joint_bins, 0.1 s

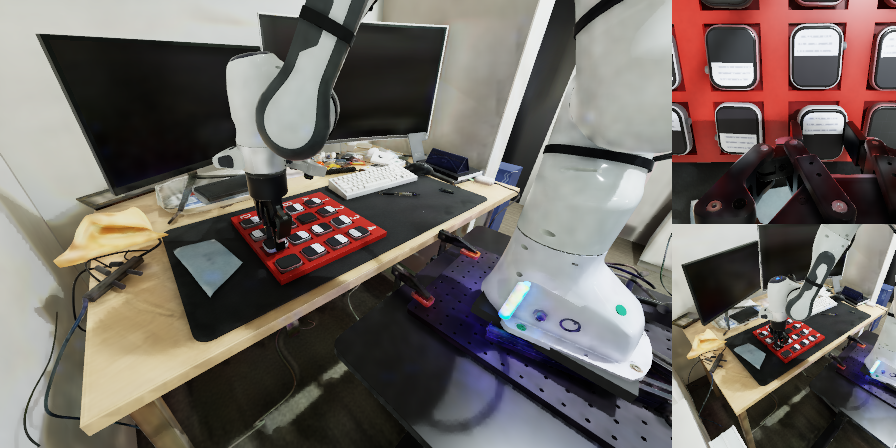R joints 13 18 14 -139 -13 156 -45, 432 237 37, 0 -1 -100, -99 14 0, 41. Camera -3 475 368, 61 -60 -52, -70 -72 1

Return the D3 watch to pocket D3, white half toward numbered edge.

128 128 128 128 128 128 128 80
